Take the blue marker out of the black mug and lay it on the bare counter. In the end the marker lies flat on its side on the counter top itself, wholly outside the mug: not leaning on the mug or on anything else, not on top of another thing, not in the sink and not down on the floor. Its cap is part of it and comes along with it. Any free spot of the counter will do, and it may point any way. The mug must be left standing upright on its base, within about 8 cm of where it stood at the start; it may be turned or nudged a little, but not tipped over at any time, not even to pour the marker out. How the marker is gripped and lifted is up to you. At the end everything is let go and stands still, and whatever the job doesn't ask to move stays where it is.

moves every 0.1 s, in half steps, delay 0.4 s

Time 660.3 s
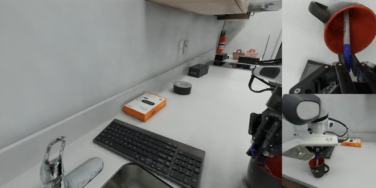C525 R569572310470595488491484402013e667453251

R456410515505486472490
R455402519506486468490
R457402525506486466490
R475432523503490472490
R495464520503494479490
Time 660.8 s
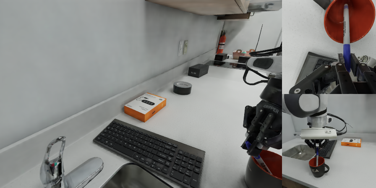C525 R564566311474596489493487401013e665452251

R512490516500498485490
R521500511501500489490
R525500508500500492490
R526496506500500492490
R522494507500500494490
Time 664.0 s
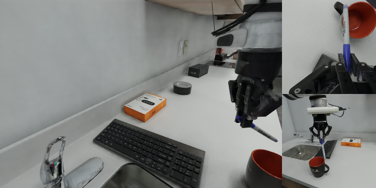C525 R564556323512599495499495400013e647449258

R500566568503502470490
R501572570503502470490
R499568564503502472490
R499576564503502472490
R499582564503502470490
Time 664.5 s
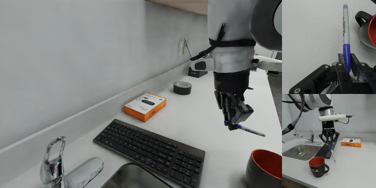C525 R567568334529596496499496400013e631451267

R498576558501502473490
R496586550502502475490
R495594547503502479490
R492576535502502483490
R491560529503502489490
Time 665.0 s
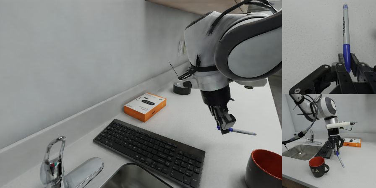C525 R570579343541591498499498400013e619455275

R486544526502502493490
R485528522503502497521
R486520518503502497521
R487516516504502499521
R487516514504502499513
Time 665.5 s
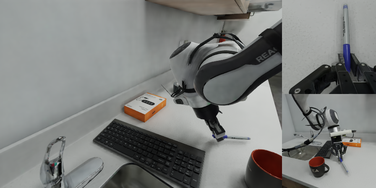C525 R572591347552586498499498400013e608462282

R488516511
R488516511
R488516511
R490514509
R493510506
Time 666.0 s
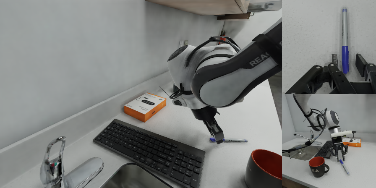C525 R571592348552586499499499400034e606463283

R496504501
hold
R500496498
R491464498500500500540
R483432496498500500540
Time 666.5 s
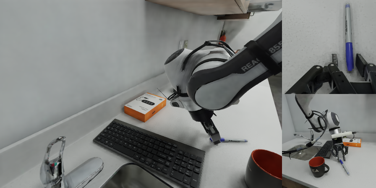C525 R570594350553585499498500400034e604464284

R472390495498500500540
R468354489498500499537
R477380483496500499528
R489420480494498500520
R503464479492498500511
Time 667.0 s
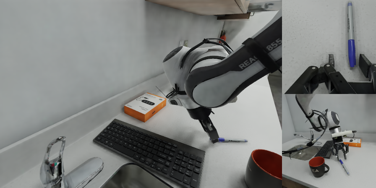C525 R567589352552585500498502400054e605464283

R509490479491498498500
R511498479491498496500
R511498479491498496500
R508498482491498498500
R505498486494498500500
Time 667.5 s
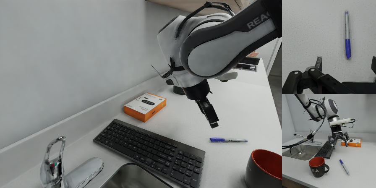C525 R563575352551586502497504400082e608461280

R502498491
R500498494
R501498496
hold
hold
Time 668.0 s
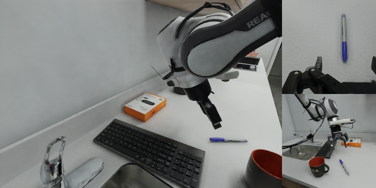C525 R564574350553585499498500400082e608461280

hold
hold
hold
hold
hold
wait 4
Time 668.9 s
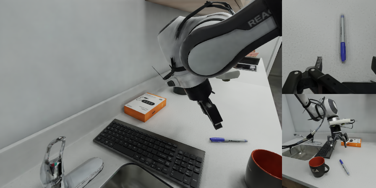C525 R564574350553585499498500400082e608461280

hold
hold
hold
hold
hold
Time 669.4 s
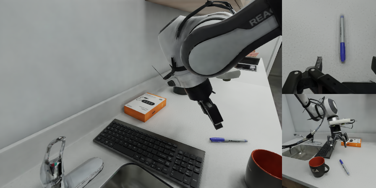C525 R565574349553585499498500400082e608461280

done
